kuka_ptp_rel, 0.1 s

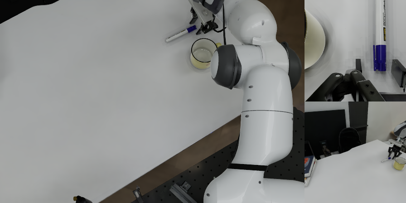R joints -34 83 7 -55 16 124 50, 618 -282 22, 1 39 -92, 100 -4 -1, 48. Camera 107 215 1453, 23 -13 -96, -51 -86 0

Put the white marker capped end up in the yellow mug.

PTP_REL {A1 0.08, A2 0.35, A3 0.00, A4 0.43, A5 -0.01, A6 -0.07, A7 0.06}
